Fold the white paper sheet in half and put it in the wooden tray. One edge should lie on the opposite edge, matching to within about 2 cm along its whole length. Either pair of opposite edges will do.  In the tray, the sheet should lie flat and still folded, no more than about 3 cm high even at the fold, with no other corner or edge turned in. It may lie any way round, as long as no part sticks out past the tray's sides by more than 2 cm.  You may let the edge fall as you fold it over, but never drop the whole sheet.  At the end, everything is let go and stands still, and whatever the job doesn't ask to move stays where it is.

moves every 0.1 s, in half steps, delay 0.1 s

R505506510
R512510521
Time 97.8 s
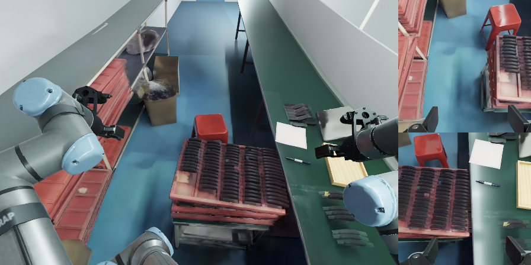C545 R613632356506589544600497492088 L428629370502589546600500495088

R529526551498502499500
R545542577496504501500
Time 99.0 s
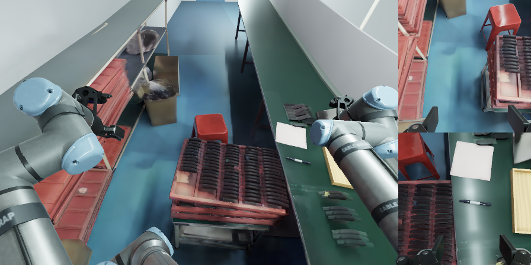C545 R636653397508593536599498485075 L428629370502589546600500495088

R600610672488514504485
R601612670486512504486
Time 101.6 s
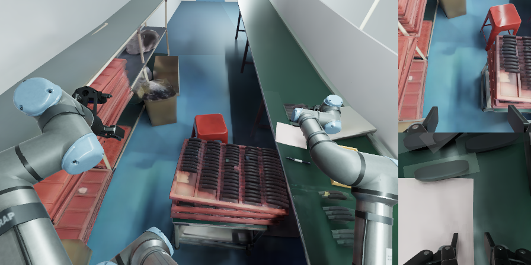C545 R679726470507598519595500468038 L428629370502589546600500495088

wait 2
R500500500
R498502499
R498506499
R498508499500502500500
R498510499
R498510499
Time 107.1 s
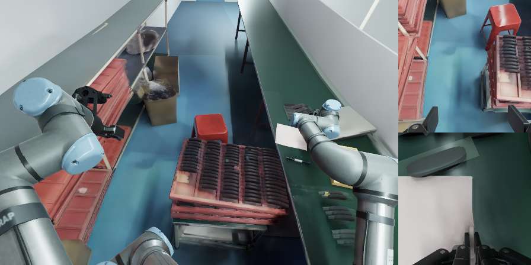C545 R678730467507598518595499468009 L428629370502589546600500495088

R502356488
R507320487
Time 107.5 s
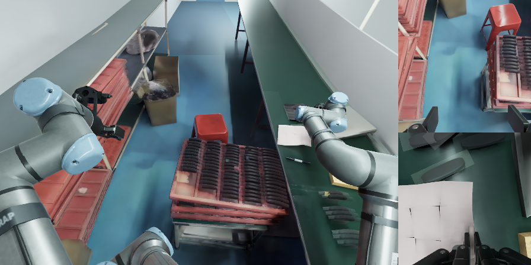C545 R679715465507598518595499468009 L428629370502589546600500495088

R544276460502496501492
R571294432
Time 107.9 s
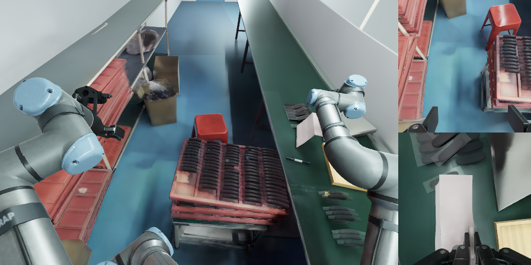C545 R682693462507598519595500468009 L428629370502589546600500495088

R641384368500492500492
R655418356500490500492
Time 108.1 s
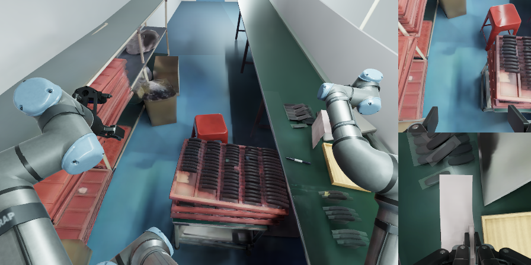C545 R691681454506598518595500470009 L428629370502589546600500495088

R663444346502490501492
R667470343500490500492
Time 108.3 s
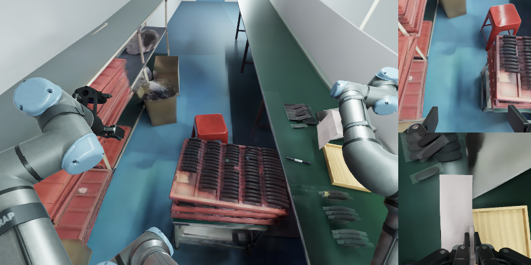C545 R700675446506598519596500472009 L428629370502589546600500495088

R667488343500492500492
R654500353500492500492
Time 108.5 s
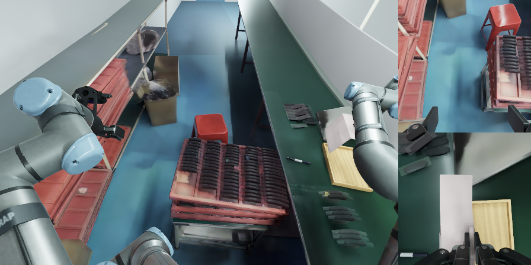C545 R710673436505598519596500474009 L428629370502589546600500495088

R642506364500494500492
R622508384
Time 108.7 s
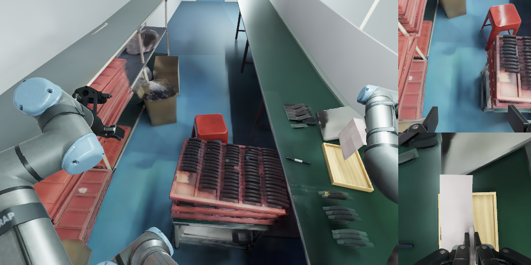C545 R719674427505598518597500475009 L428629370502589546600500495088

R603510401
R577508426
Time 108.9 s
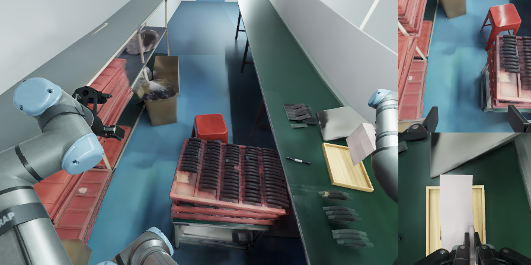C545 R727674420505598518597500476009 L428629370502589546600500495088

R557506446
R536502466
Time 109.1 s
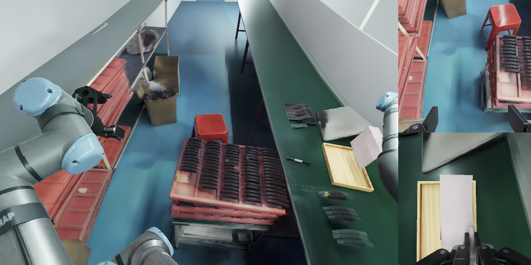C545 R732675415505598518597500477009 L428629370502589546600500495088

R522502480
R510500489
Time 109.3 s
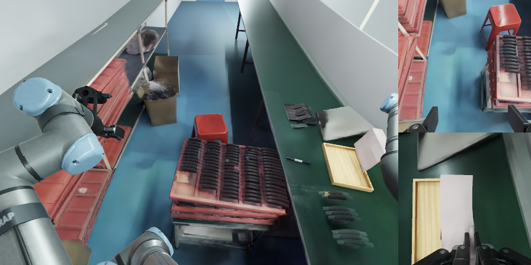C545 R735675413505598519597500477009 L428629370502589546600500495088

R506500496
hold
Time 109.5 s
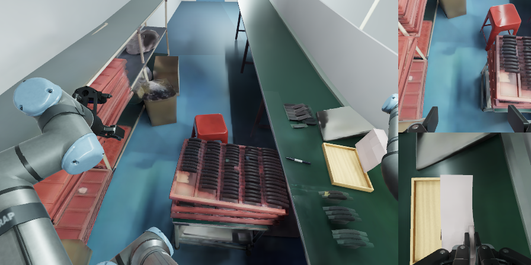C545 R736675412505598519597500477009 L428629370502589546600500495088

hold
hold
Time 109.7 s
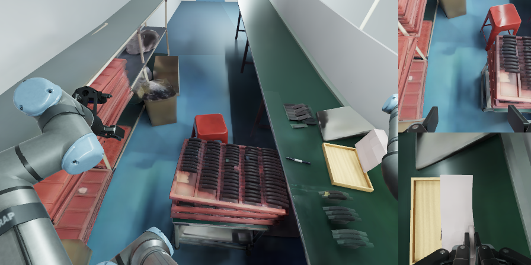C545 R736675411505598519597500477009 L428629370502589546600500495088

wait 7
R500510500
R503520499
R503548499
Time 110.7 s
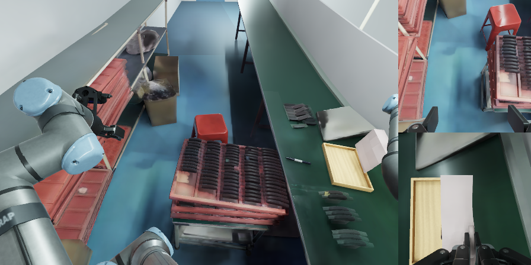C545 R736675412505598519597500477009 L428629370502589546600500495088

R503576499502498501492
R494604500
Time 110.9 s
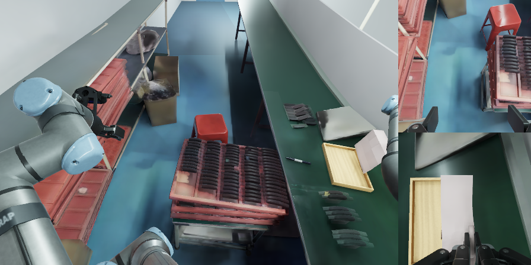C545 R736677412505598519597500477009 L428629370502589546600500495088

R482624502
R454626509
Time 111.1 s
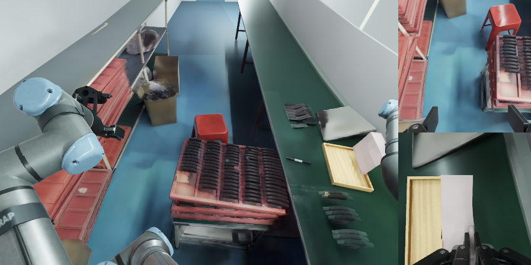C545 R736683412505598520597500477009 L428629370502589546600500495088

R429620515
R408612520
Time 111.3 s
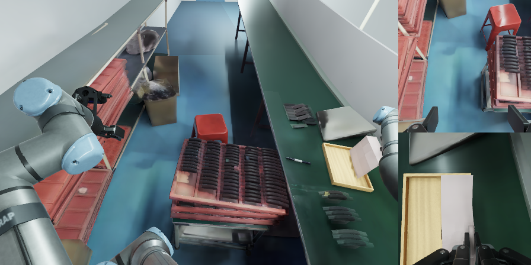C545 R736688412505598520597500477009 L428629370502589546600500495088

R396600522
R403602521
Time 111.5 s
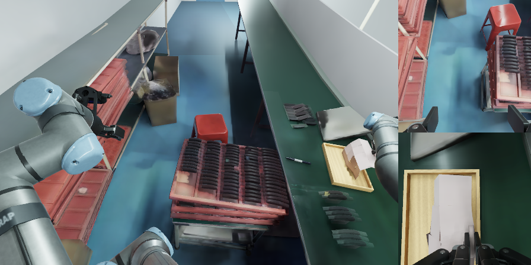C545 R729698413504598520597500478009 L428629370502589546600500495088

R413606518
R441610511
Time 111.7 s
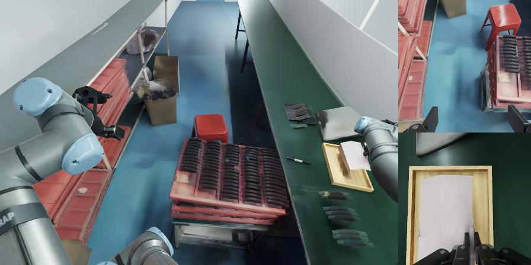C545 R725703415504598520597500478009 L428629370502589546600500495088

R466612505
R489606500
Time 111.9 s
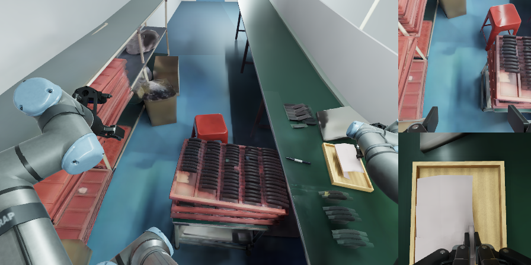C545 R719710416504598520597500478009 L428629370502589546600500495088

R505602498
R510582497
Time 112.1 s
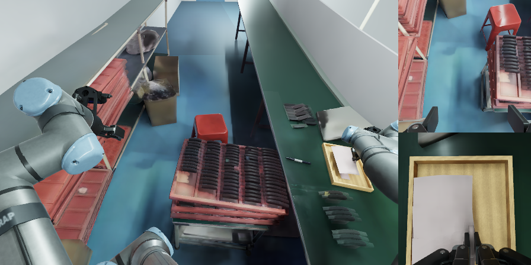C545 R718717416504598520597500478009 L428629370502589546600500495088

R510562497
R508542496
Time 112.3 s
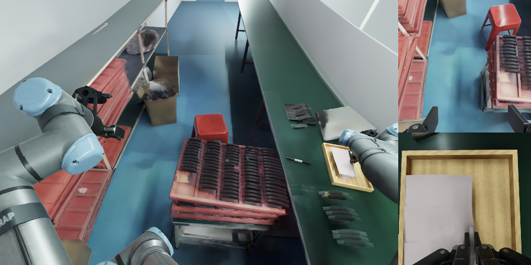C545 R719721416504598520597500478009 L428629370502589546600500495088

R503526497
R501514496
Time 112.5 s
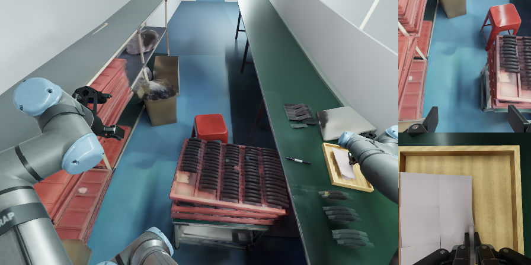C545 R719725416504598520597500478009 L428629370502589546600500495088

R501508496
R499504497
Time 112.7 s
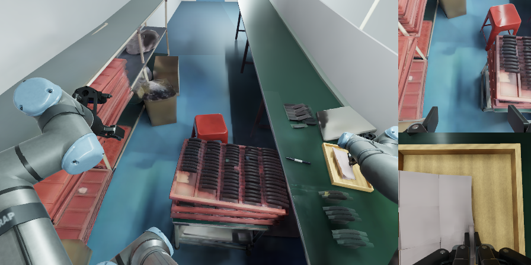C545 R720726416505598520597500478009 L428629370502589546600500495088

R499504497
hold
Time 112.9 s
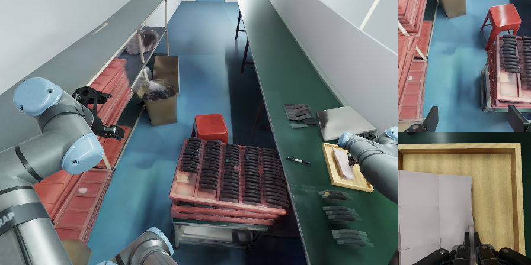C545 R720726416504598520597500478009 L428629370502589546600500495088

hold
R501500498500500500521
R500496500500500500521
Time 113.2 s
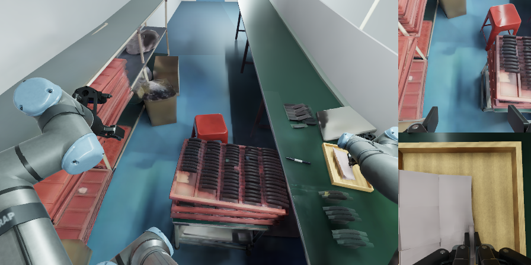C545 R720727416504598520597500478009 L428629370502589546600500495088

R500494500500500500521
R500490500500500500521
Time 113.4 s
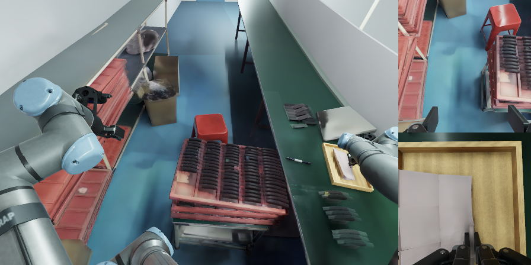C545 R719727416504598520597500478009 L428629370502589546600500495088

R500480500500500500510
R500468500
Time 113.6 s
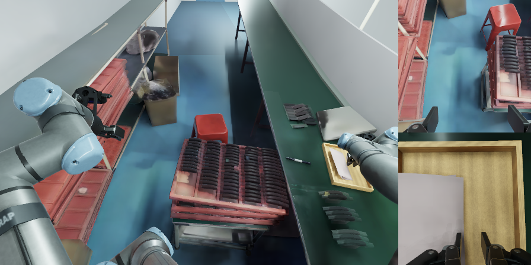C545 R719727415504598520597500478030 L428629370502589546600500495088

R501432496
R501400492
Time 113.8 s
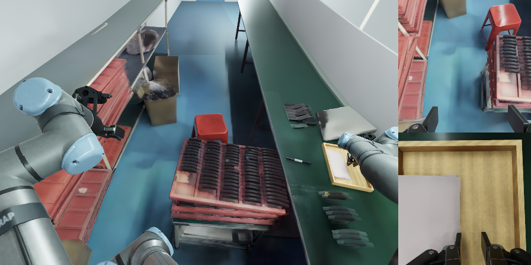C545 R719726415504598519597500478029 L428629370502589546600500495088

R501364475
R500334460
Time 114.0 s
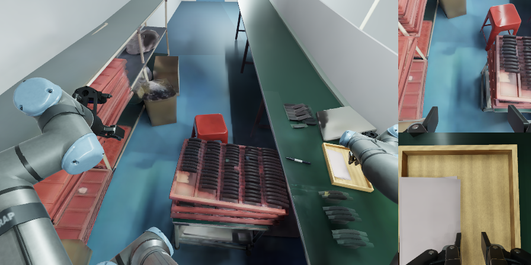C545 R719721415504598519597500478029 L428629370502589546600500495088

R497326444
R496326433
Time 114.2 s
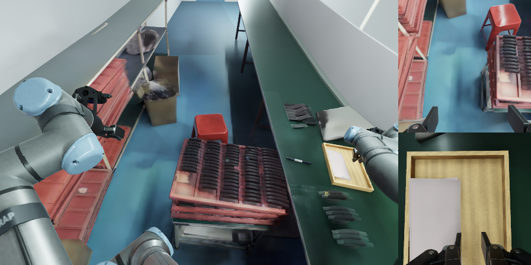C545 R719712413504598519597500478029 L428629370502589546600500495088

R495348430
R494370432
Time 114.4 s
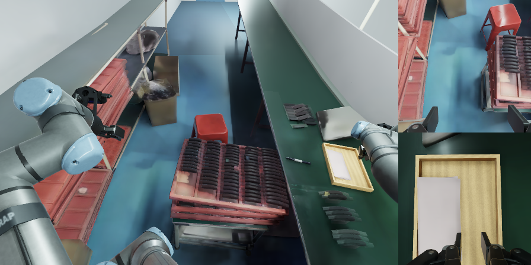C545 R719704410504598519597500478029 L428629370502589546600500495088

R495402443
R496426456
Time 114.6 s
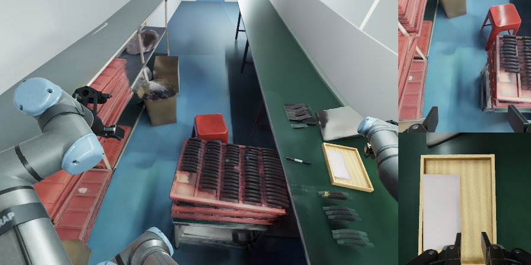C545 R719696406504598520597500478029 L428629370502589546600500495088

R497452471
R498470482
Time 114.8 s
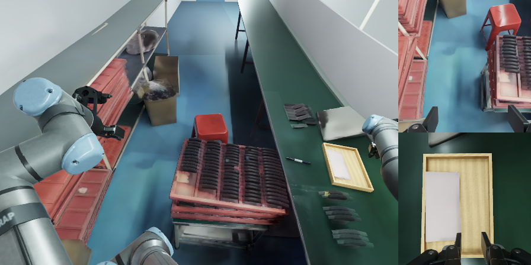C545 R719690402504598520597500478029 L428629370502589546600500495088

R499482491
R499488496
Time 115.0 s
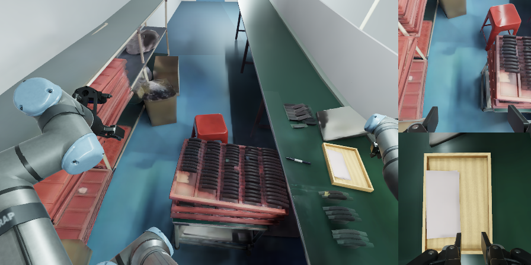C545 R719688401504598520597500478029 L428629370502589546600500495088

R499490497
R500492500
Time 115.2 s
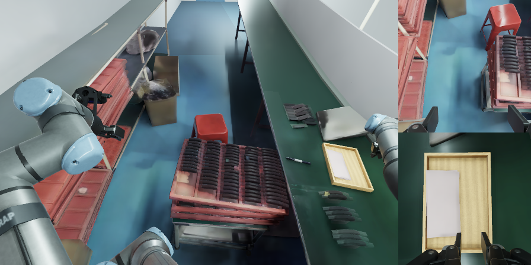C545 R719687400504598520597500478029 L428629370502589546600500495088

R500492500
R500494500
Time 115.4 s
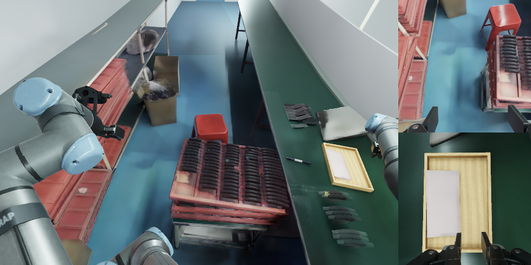C545 R718687400504598520597500478029 L428629370502589546600500495088

hold
hold
